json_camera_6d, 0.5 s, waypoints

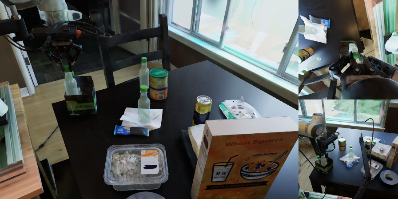R -312 -118 822, -2 81 59, -99 8 -14, 25. Camera 602, 0 -81 -58
{"arm": {"position": [-0.312, -0.118, 0.822], "rotation": [0.156, 0.584, -0.797, -0.988, 0.076, -0.138], "gripper": 0.025}}

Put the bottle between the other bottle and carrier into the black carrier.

{"arm": {"position": [-0.312, -0.071, 0.853], "rotation": [0.163, 0.580, -0.799, -0.987, 0.097, -0.130], "gripper": 0.000}}
